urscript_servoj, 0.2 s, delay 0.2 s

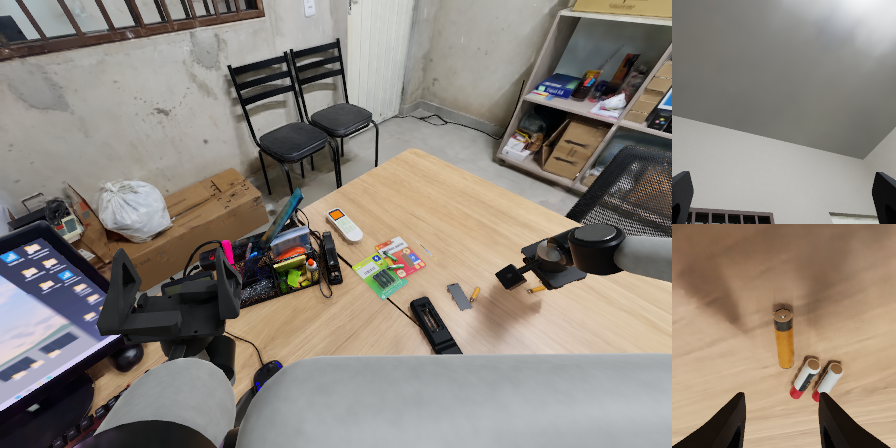R joints -29 79 -56 -114 -42 27 -62, 410 -415 51, 7 -39 -92, 98 20 -1, 36. L joints 52 19 22 -141 9 -79 -3, 239 241 372, 26 -18 95, 19 -95 -23, 89. Torso joints 607. Base. Camera 64 61 602, 70 2 -72, 0 -100 -2
servoj([-0.4993, 1.3751, -0.9709, -1.9834, -0.7298, 0.4668, -1.0897]) # right
rq_move(153) # right
servoj([0.9046, 0.3261, 0.3897, -2.4548, 0.1539, -1.3867, -0.0607]) # left
rq_move(3) # left
set_torso([0.607])
set_base([0.000, 0.000, 0.0000])

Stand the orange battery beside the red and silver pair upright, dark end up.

servoj([-0.4949, 1.3737, -0.9695, -1.9796, -0.7413, 0.4668, -1.0698]) # right
